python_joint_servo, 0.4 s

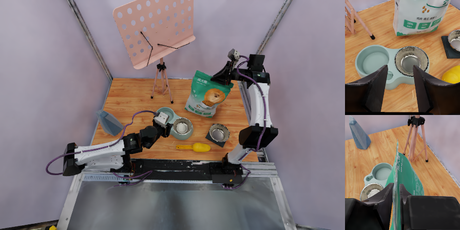R joints -6 97 111 -50 -73 -31, 387 -191 387, 34 93 -17, 93 -35 -5, 9. L joints -70 52 38 -1 -37 -9, 195 49 232, 82 -52 -21, -54 -84 -1, 44. Camera -177 9 941, 51 2 -86, 2 -100 -1
right.servo_j([-0.104, 1.688, 1.935, -0.866, -1.272, -0.539])
right.gripper.move(0.009)
left.servo_j([-1.223, 0.914, 0.668, -0.022, -0.643, -0.157])
left.gripper.move(0.044)

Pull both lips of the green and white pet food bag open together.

right.servo_j([-0.103, 1.680, 1.934, -0.862, -1.256, -0.559])
right.gripper.move(0.000)
left.gripper.move(0.043)
